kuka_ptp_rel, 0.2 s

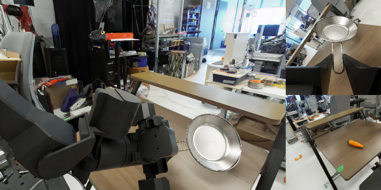R joints -17 121 62 35 -11 43, 538 -128 96, 92 -8 -39, -34 -64 -68, 19. Camera 290 -321 349, 60 70 -37, 76 -65 0

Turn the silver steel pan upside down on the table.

PTP_REL {A1 0.17, A2 0.38, A3 1.40, A4 0.74, A5 -0.05, A6 8.52}
GRIP(5.4)
